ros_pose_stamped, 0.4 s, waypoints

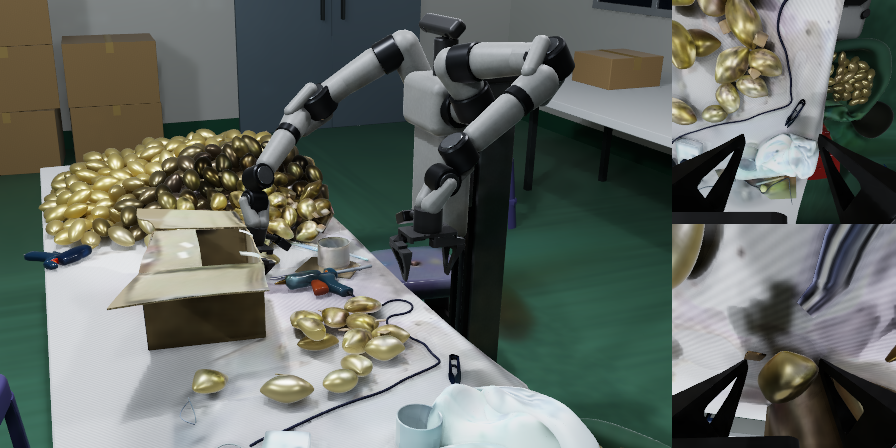R 503 -33 21, 25 1 -97, -31 95 -7, 87. L 247 458 195, 0 2 -100, -100 -1 0, 89. Camera 910 1764 828, -32 -88 -34, -94 34 0
right_pose: {position: {x: 0.5030, y: -0.0329, z: 0.0213}, orientation: {x: -0.162, y: 0.979, z: -0.017, w: 0.123}}
right_gripper: {position: 0.0868}
left_pose: {position: {x: 0.2468, y: 0.4576, z: 0.1951}, orientation: {x: -0.710, y: 0.705, z: 0.006, w: 0.008}}
left_gripper: {position: 0.0890}

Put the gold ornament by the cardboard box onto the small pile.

right_pose: {position: {x: 0.5026, y: -0.0305, z: 0.0206}, orientation: {x: -0.161, y: 0.979, z: -0.014, w: 0.123}}
right_gripper: {position: 0.0670}
left_pose: {position: {x: 0.2468, y: 0.4577, z: 0.1949}, orientation: {x: -0.711, y: 0.703, z: 0.007, w: 0.004}}
